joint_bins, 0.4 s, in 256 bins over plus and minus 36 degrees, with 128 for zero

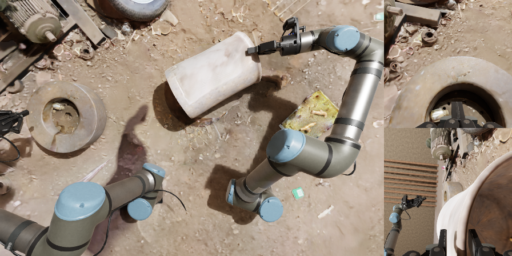R joints 68 -46 53 -29 -30 -76, 694 -189 272, -8 98 -19, 9 -18 -98, 28. L joints -20 -106 -77 -97 57 109, 457 738 307, 46 -36 -81, -59 -80 2, 0. Camera 451 17 1110, -8 4 -100, -1 -100 -4

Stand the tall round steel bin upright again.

128 134 122 144 129 117 81 128 128 128 128 128 128 0
